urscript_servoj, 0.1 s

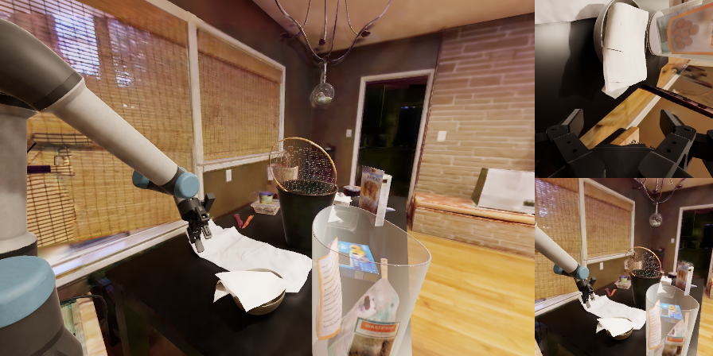R joints -168 -81 125 -113 -138 25, 384 32 167, -8 -77 -63, -3 -63 78, 85. Camera 88 -529 510, 70 69 -21, 70 -71 1
servoj([-2.9284, -1.4208, 2.1819, -1.9669, -2.4075, 0.4402])
rq_move(0)

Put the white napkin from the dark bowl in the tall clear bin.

servoj([-2.8739, -1.2618, 2.2119, -2.0354, -2.5659, 0.4280])
